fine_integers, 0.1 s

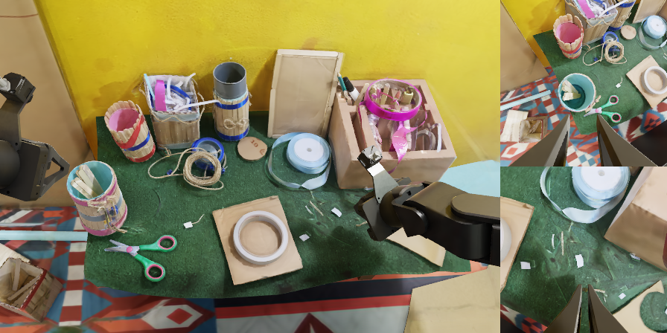R 508 -175 68, 46 25 -85, 47 -88 0, 6. L 523 300 228, 47 -35 -81, -42 -90 14, 27. Camera 184 93 738, 53 -10 -84, -10 -99 6
50806,-17546,6834,-28176,-7002,-7902,630,52296,29973,22757,27084,-5424,8085,2749

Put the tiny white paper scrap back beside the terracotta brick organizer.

50970,-20848,6365,-27192,-6889,-9847,0,52209,29779,22878,27091,-5610,8162,2800
